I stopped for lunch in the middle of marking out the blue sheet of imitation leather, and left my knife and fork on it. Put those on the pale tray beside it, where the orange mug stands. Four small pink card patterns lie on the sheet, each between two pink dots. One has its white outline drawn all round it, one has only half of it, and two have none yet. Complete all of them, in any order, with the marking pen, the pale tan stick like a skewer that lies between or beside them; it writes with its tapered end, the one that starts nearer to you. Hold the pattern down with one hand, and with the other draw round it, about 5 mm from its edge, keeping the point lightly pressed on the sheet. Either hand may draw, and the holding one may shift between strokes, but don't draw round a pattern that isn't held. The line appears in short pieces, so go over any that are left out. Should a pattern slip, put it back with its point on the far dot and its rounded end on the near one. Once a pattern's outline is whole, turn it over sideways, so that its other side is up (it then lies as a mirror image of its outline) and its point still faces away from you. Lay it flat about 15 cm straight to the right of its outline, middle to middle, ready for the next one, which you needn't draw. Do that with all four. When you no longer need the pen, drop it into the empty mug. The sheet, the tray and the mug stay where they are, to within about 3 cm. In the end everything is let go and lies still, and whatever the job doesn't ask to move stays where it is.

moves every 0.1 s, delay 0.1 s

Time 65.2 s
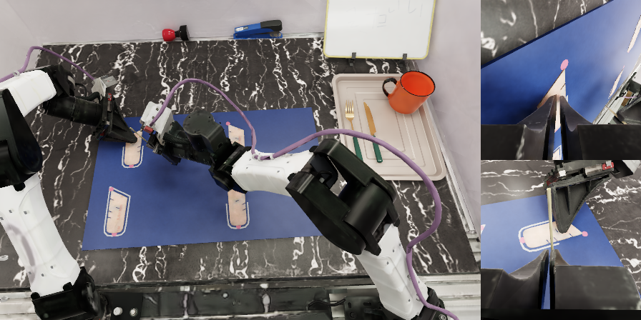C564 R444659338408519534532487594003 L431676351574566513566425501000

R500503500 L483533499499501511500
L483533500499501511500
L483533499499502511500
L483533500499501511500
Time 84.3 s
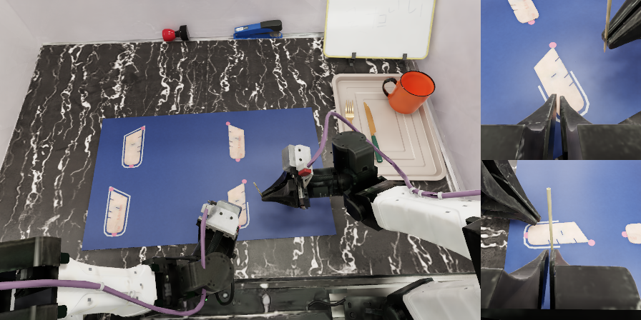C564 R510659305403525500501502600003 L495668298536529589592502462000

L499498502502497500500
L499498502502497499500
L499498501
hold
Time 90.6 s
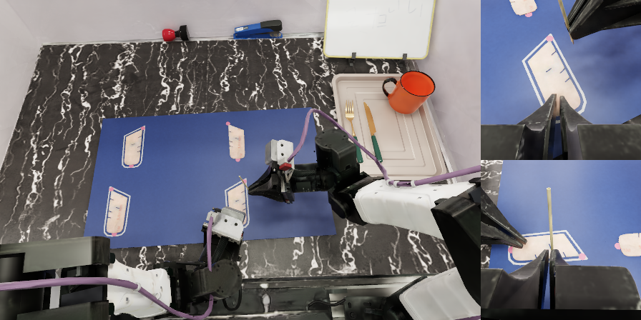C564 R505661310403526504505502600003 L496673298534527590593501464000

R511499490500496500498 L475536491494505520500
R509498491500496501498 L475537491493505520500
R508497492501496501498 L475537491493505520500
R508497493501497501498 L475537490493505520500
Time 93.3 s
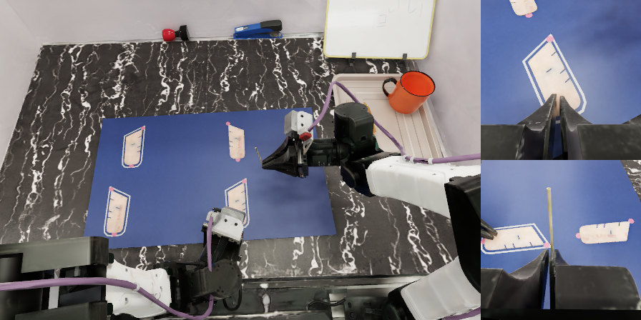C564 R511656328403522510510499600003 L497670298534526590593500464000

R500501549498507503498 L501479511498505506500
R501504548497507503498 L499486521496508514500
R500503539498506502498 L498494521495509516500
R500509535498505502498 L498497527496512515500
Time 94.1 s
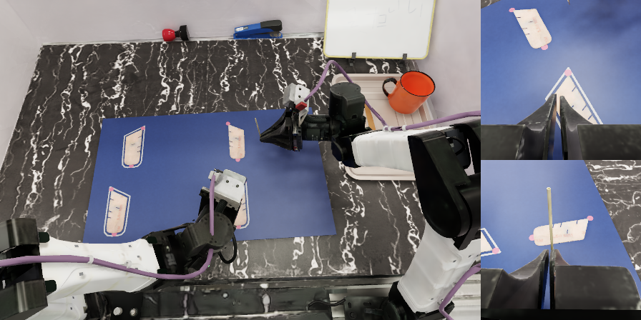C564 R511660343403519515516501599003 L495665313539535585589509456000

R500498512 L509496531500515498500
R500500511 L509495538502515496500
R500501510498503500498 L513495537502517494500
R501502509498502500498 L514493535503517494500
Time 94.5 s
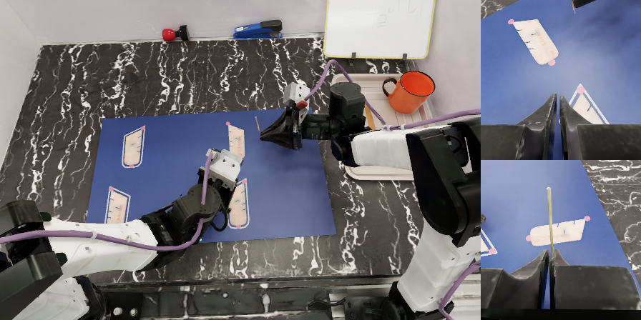C564 R511659345403518516516501599003 L494666325545536582586506450000

R501503506498502500498 L512493533503516493500
R501504504 L514492527504516494500
R501503502 L514492523504515494500
L512493520504513495500
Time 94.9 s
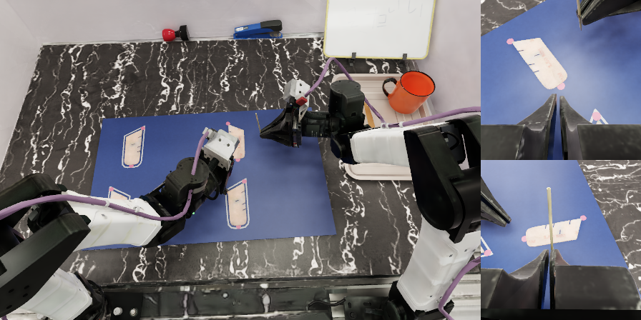C564 R511660346403518517518503598003 L494667333553534578583502444000

L510495516504511496500
L509496512504510496500
L507497511504508497500
L506497510504507497500
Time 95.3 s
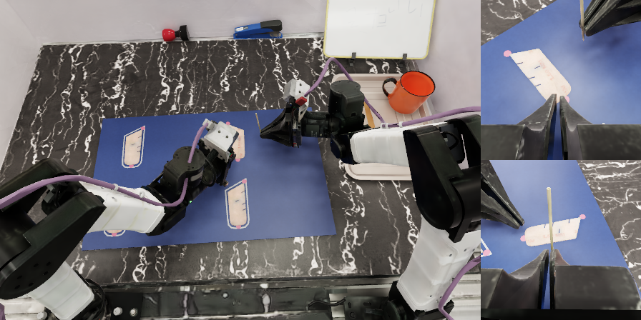C564 R511660346403518517518503598003 L496669336558532575579500439000

L505496511504506497500
L505496511504506497500
L504496510504505498500
L504495508504505498500
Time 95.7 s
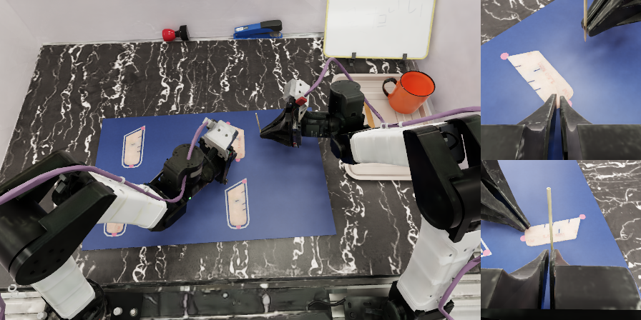C564 R511660346403518517518503598003 L496671338560532574578499437000

L504493506504505499500
L503492505504504499500
L503492505504504499500
L502492505504503499500
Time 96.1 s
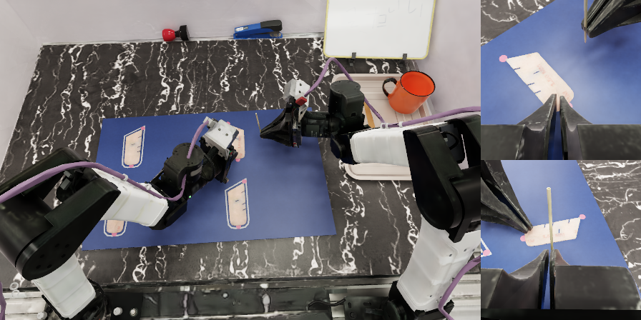C564 R511660346403518517518503598003 L496671339561531573577499437000

L502493505504503499500
L502494504503503499500
L501496503502502499500
hold
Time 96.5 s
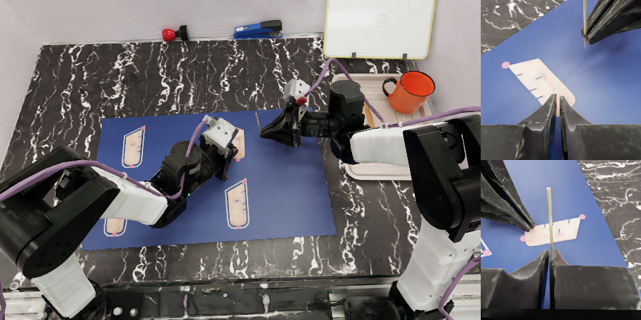C564 R511660346403518517518503598003 L497669340563528573576500435000

hold
hold
hold
hold
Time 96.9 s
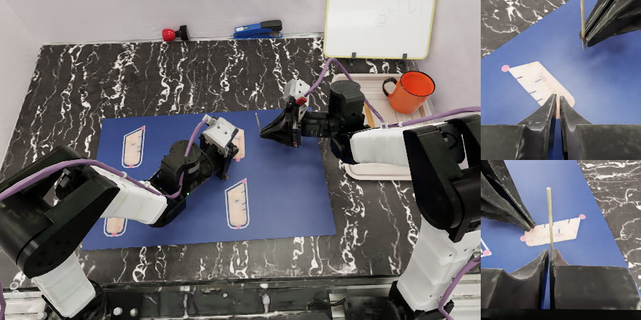C564 R511660346403518517518502598003 L497669340563528572575500434000

R487500508 L498505501
R475502516 L497508503
R467503521 L497510504
R461507521498499499498 L497510503
R459509518496499499498 L499508501
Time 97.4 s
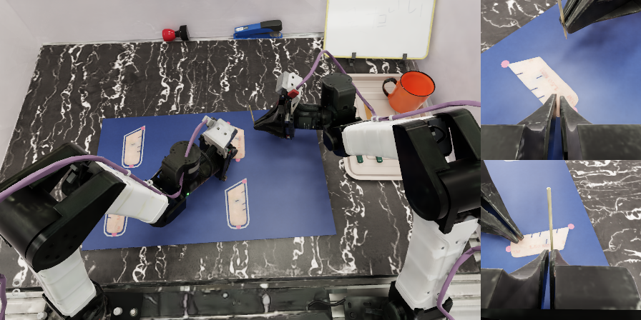C564 R503660354403517517517499599003 L496672341563529572576500435000

R463508519495500499498 L500506499501501500500
R463510518494501498498 L499508497499501501500
R462513517493501498498 L497513494498500502500
R463513516493501498498 L496516493496500503500
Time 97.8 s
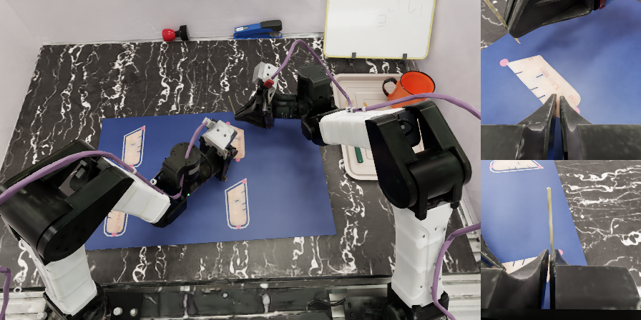C564 R492661362403517516516498599003 L496673341563527573575500434000

R471516509494501498498 L493526488493500505500
R481518502495501498498 L489536483488500508500
R491523496495501498498 L486544479485500511500
R496525494495501498498 L483553474482500513500
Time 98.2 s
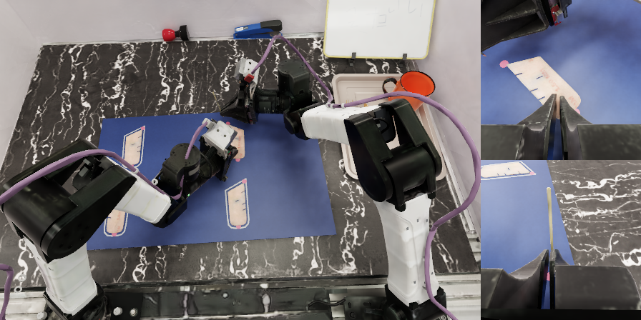C564 R486664364403518516516499599003 L497673341563527573575500434000

R497528492493501498498 L483552474482500513500
R499530490492501497498 L483552474482500513500
R500524475491499497498 L483552474482500513500
R501520460489498497498 L483552474482500513500
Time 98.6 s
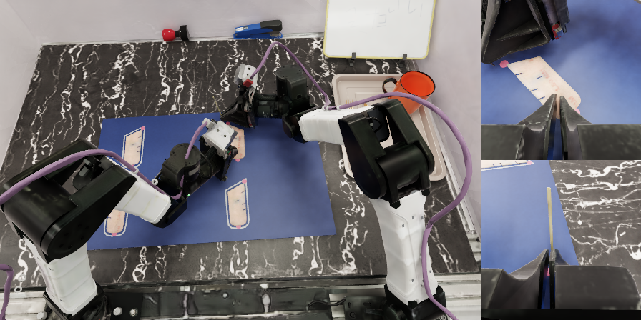C564 R487668363403518517517500599003 L497673341563527573575500434000

R502520452489498496498 L483552474482500513500
R503520448487498495498 L483551475482500513500
R501520451487498495498 L483551475483500513500
R501519453487499496498 L483551475483500513500
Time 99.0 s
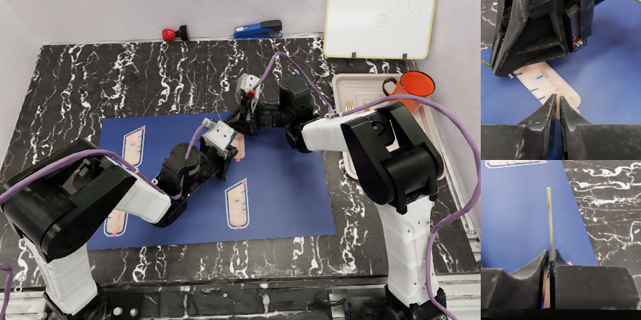C564 R488668355403518515516500599003 L497673341563527573575500434000

R501513468491501497498 L483550475483500513500
R501506482495502498498 L483551475482500513500
R499495491496502498498 L483551475482500513500
R497484494497501499498 L483551475482500513500
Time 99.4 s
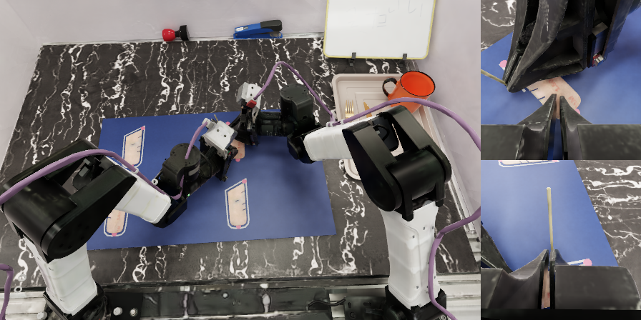C564 R488668351403518516516500599003 L497673341563527573575500434000

R499484508497500499498 L483550475483500513500
R501484523 L483550475483500512500
R502484532 L483550475483500512500
R502496530 L483551475483500513500
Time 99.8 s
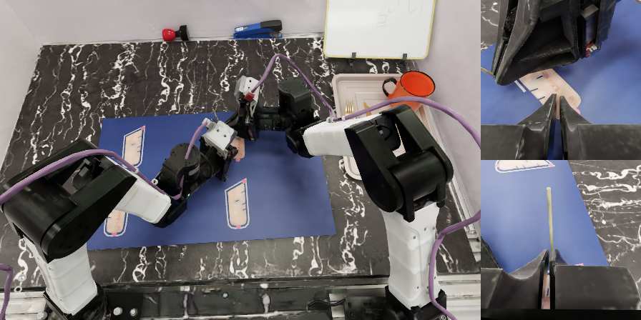C564 R486661357403517517517498599003 L497673341563527573575500434000

R505518523495498498498 L483551475482500513500
R503532508493497497498 L483551475482500513500
R501532498495497497498 L483551475482500513500
R501530490495497497498 L483550475483500513500
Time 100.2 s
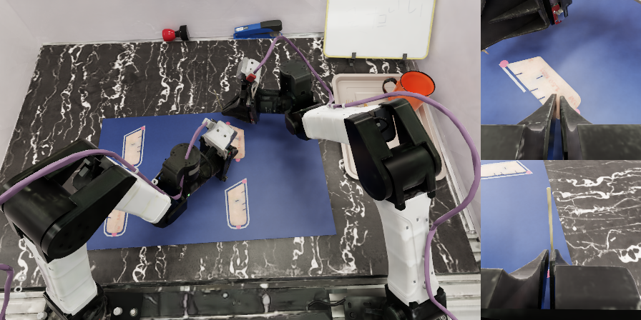C564 R488667365403518517517501598003 L497673341563527573575500434000

R502527488495498497498 L483550475483500512500
R507524495495500497498 L483550475483500512500
R513522501494502496498 L483551475483500513500
R518519490493500497498 L483551475482500513500
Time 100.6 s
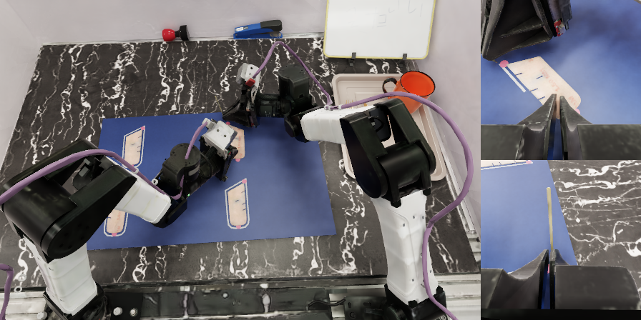C564 R488668365403519516517501599003 L497673341563527573575500434000

R523517479492499497498 L483551475482500513500
R526517474492499497498 L483551475482500513500
R528517472492499497498 L483550475483500513500
R527516474491499497498 L483550475483500512500
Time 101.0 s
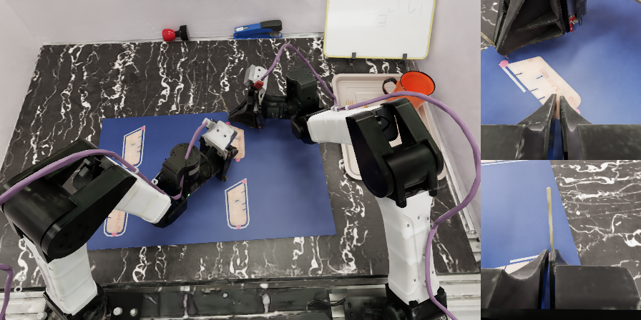C564 R493668362403518516517501599003 L497673341563527573575500434000

R527515476492500497498 L483550475483500512500
R527515477492500497498 L483551475483500513500
R527514477492500497498 L483551475482500513500
R514515468490499496498 L483551475482500513500
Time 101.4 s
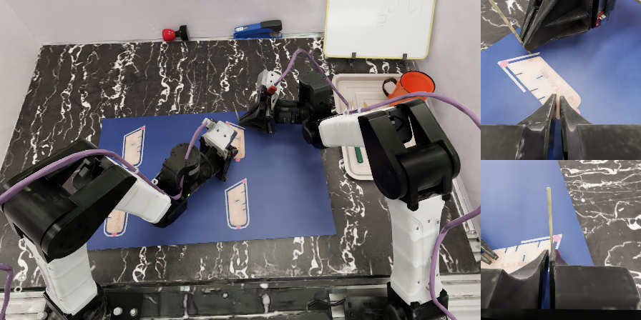C564 R501668359403517516517501599003 L497673341563527573575500434000

R502516457489498496498 L483551475482500513500
R497516453489498496498 L483550475483500513500
R497516455489498496498 L483550475483500512500
R497510470494500497498 L483550475483500512500
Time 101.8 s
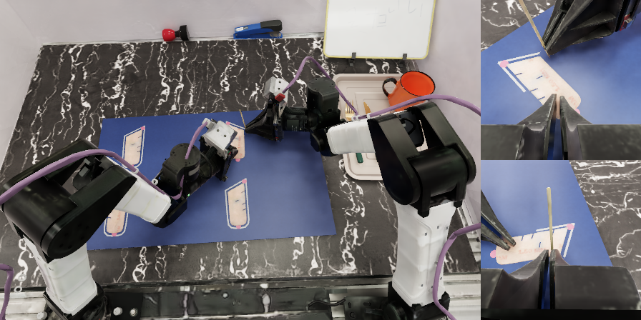C564 R502668351403518515516502599003 L497673341563527573575500434000

R498505484497501498498 L483551475483500513500
R498490493499501499498 L483551475482500513500
R497476497500501500498 L483551475482500513500
R496470498 L483551475482500513500
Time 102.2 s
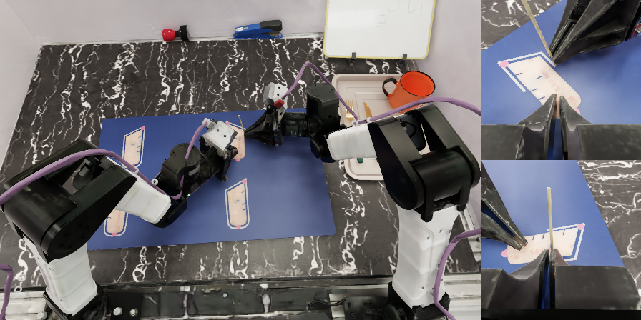C564 R502668351403519516517502599003 L497673341563527573575500434000

R505472493 L483550475483500513500
R512477489500499500498 L483550475483500512500
R517486486 L483550475483500512500
R519495481497498499498 L483551475483500513500
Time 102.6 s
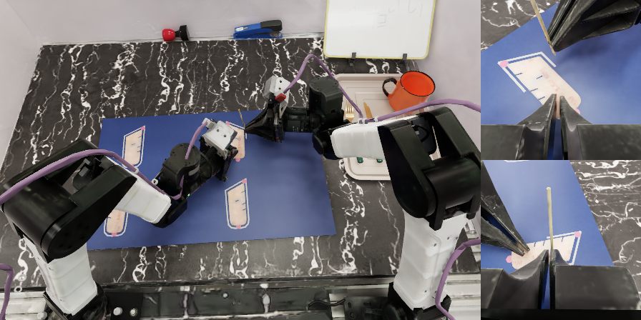C564 R504661350403518517517501598003 L497673341563527573575500434000

R517499482497498499498 L483551475482500513500
R514497484 L483551475482500513500
R510494487500498500498 L483551475482500513500
R510492489 L483550475483500513500
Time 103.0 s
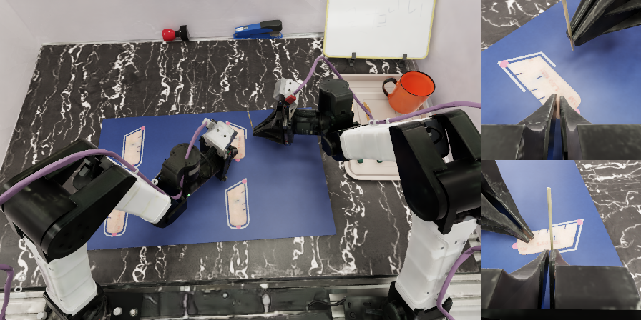C564 R508662349403519517518503598003 L497673341563527573575500434000

R511492490500499500498 L483550475483500512500
R511492490500500500498 L483550475483500512500
R510492490 L483551475482500513500
R507493489 L483551475482500513500
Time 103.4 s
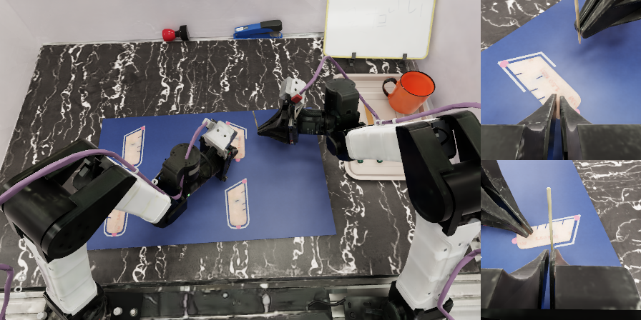C564 R511662349404519519520502598003 L497673341563527573575500434000

R504493490 L483551475482500513500
R502494489 L483550475483500513500
R501495489 L483550475483500512500
R501494489 L483550475483500512500
R501494489 L483551475483500513500
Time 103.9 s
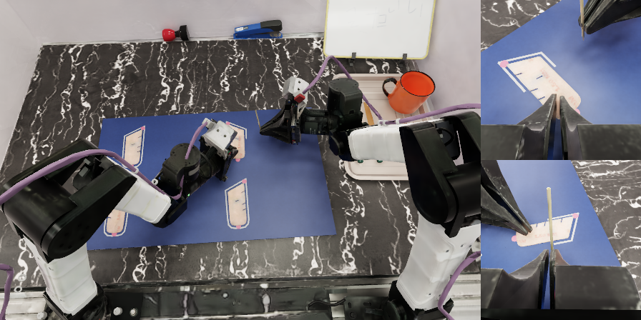C564 R511661348404519519520502598003 L497673341563527573575500434000

R501495490 L483551474482500513500
R500496494 L483551475482500513500
R500500497 L483551475482500513500
R500503499 L483550475483500513500
